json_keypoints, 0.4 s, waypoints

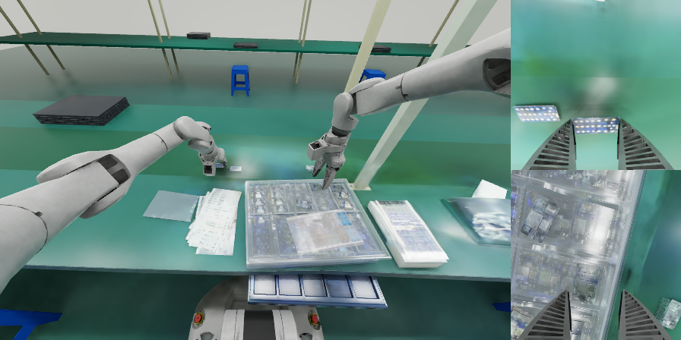R 565 -261 97, 0 0 -100, 96 28 0, 70. L 727 204 32, 54 0 -84, 0 100 0, 60. Base. Camera 52 25 651, 72 -1 -70, 0 -100 2
{"right": {"points": [564.9, -261.3, 217.2, 522.0, -273.9, 97.2, 608.0, -248.9, 97.3]}, "left": {"points": [662.9, 204.2, 133.6, 727.3, 243.8, 32.2, 727.1, 164.1, 32.3]}, "base": [0.0, 0.0, 0.000]}

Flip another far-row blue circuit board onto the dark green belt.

{"right": {"points": [564.3, -262.9, 207.6, 520.8, -275.5, 87.6, 607.8, -250.6, 87.6]}, "left": {"points": [663.0, 203.9, 123.8, 727.3, 241.1, 22.4, 727.2, 166.4, 22.5]}}
